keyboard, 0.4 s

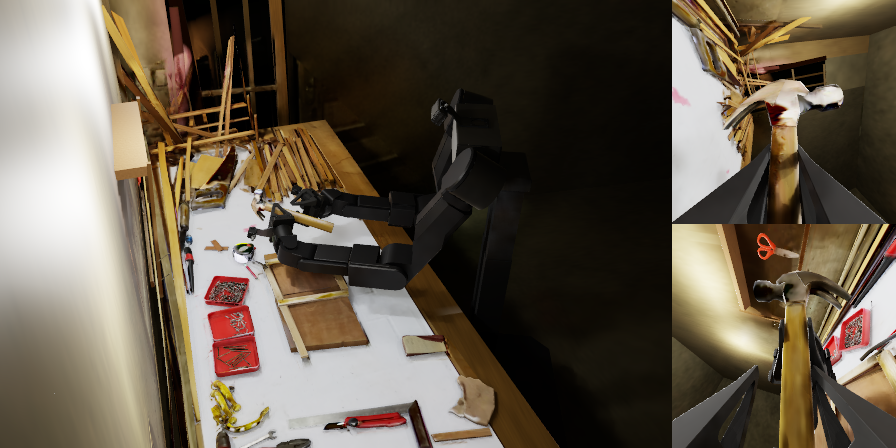R -136 1041 1590, -73 -20 -65, -27 96 0, 59. L -186 1039 1600, -28 -26 92, 21 -96 -21, 26. Camera 1228, 0 56 83, 100 0 0

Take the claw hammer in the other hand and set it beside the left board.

R> d15 f3 w12 L> d1 f1 s1 x26
